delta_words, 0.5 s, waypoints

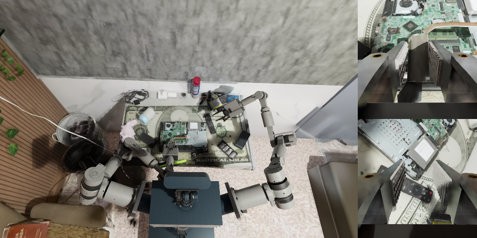R 262 1177 708, -65 76 -1, -53 -44 73, 33. L -43 1265 546, 0 66 75, 100 0 0, 25. Camera 1341, 0 86 51, 100 -1 0

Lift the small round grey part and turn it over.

R right 0 open 2 L right 2 up 9 away 16 tipnear 8 ccw 11 tipright 7 close 5
